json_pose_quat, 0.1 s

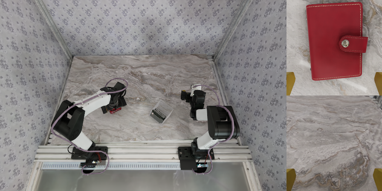R 377 -325 59, 88 -12 -47, -10 -99 6, 93. L 274 184 47, 23 12 -97, 42 -91 -1, 93. Camera -167 -1 955, 50 0 -87, 0 -100 0
{"right": {"position": [0.377, -0.325, 0.059], "rotation": [0.055, 0.856, -0.028, 0.513], "gripper": 0.093}, "left": {"position": [0.274, 0.184, 0.047], "rotation": [0.035, -0.968, -0.212, -0.126], "gripper": 0.093}}

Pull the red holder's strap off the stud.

{"left": {"position": [0.277, 0.184, 0.029], "rotation": [0.028, -0.967, -0.216, -0.134]}}
